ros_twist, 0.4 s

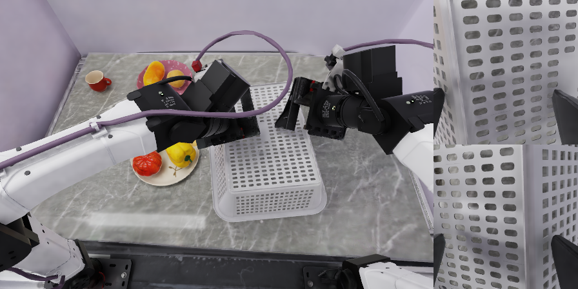R 310 -176 203, 58 36 -73, 7 -91 -40, 86. L 293 -37 198, 59 -30 -75, 4 -92 40, 86. Camera -12 -25 680, 49 5 -87, 4 -100 -3

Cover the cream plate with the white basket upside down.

right_twist: {linear: {x: 0.011, y: 0.226, z: 0.064}, angular: {x: 0.13, y: -0.07, z: -0.01}}
right_gripper: {position: 0.086}
left_twist: {linear: {x: 0.018, y: 0.189, z: 0.049}, angular: {x: -0.03, y: -0.03, z: -0.02}}
left_gripper: {position: 0.086}
